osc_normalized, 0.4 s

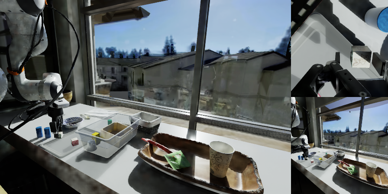R 393 343 32, -1 -1 -100, 71 71 -2, 59. Camera -13 -469 435, 84 49 -22, 50 -86 2

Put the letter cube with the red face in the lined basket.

[0.001, -0.005, -0.001, 0.008, 0.007, 0.001, 0.88]
